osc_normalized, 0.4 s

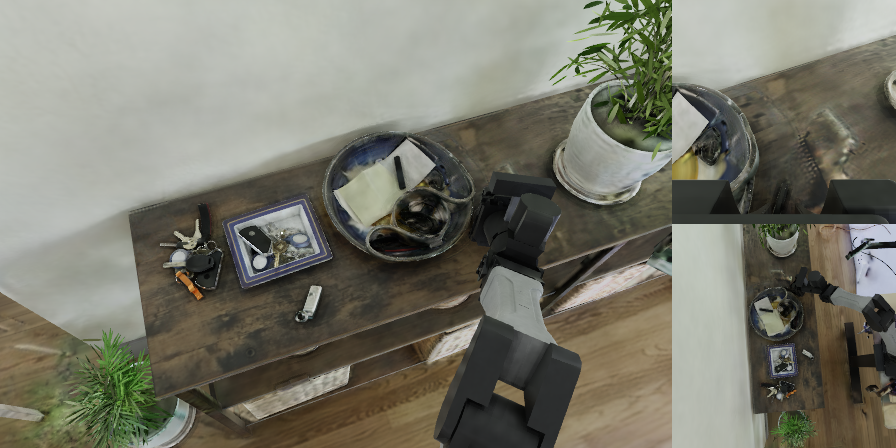R 484 -395 12, 83 -34 -44, -41 -91 -8, 21. Camera 152 3 757, 47 -16 -87, -32 -95 0

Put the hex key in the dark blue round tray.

[-0.001, -0.001, -0.003, 0.000, 0.000, 0.000, 0.42]
